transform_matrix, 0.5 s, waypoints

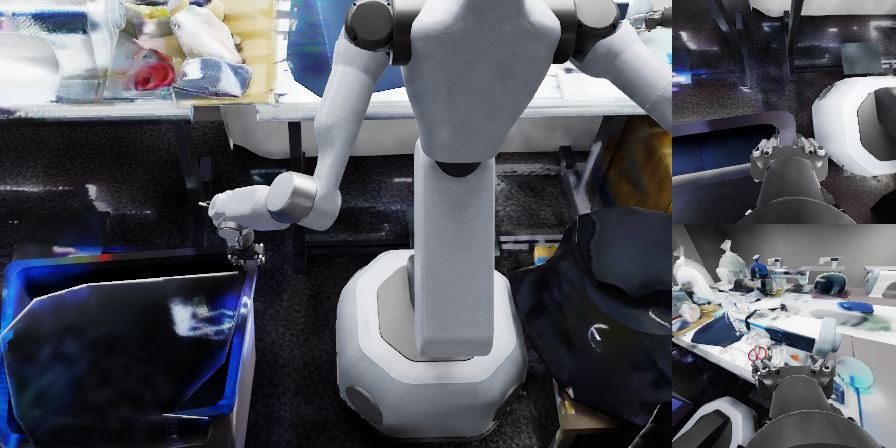R 292 -434 245, 72 33 -61, 40 -91 -2, 90. L -47 493 -263, 14 -8 -99, -7 -100 7, 35. Camera -1196 311 1385, 62 -2 -79, -3 -100 0
right matrix: 0.561 0.404 0.722 0.292 0.228 -0.914 0.334 -0.434 0.796 -0.023 -0.605 0.245; gripper: 0.090
left matrix: 0.988 -0.067 0.139 -0.047 -0.056 -0.995 -0.081 0.493 0.143 0.073 -0.987 -0.263; gripper: 0.035

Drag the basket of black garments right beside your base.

left matrix: 0.980 -0.080 0.185 -0.015 -0.059 -0.992 -0.114 0.459 0.192 0.101 -0.976 -0.263; gripper: 0.033
